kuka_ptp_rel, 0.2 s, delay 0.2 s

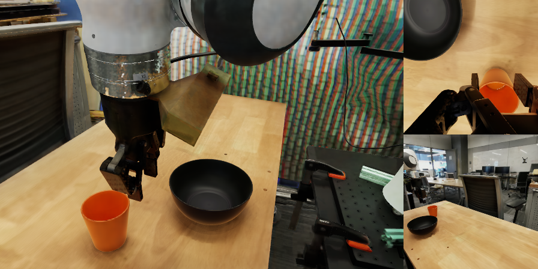R joints 24 18 8 -118 -17 132 43, 511 274 147, 5 -18 -98, 0 98 -18, 44. Camera 344 574 407, 23 -86 -46, -96 -29 6

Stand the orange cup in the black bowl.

PTP_REL {A1 -0.05, A2 2.64, A3 0.20, A4 4.25, A5 0.41, A6 -1.63, A7 -0.56}
GRIP(44.0)
